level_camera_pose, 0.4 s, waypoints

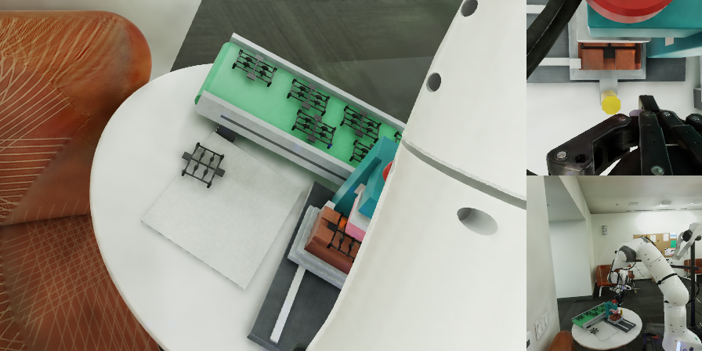R 487 595 549, -18 97 15, 34 -8 94, 1. Camera 702, 30 69 66, 92 -40 0
R622649387482597515534492594001

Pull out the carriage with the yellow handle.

R622658389482597517534490593000
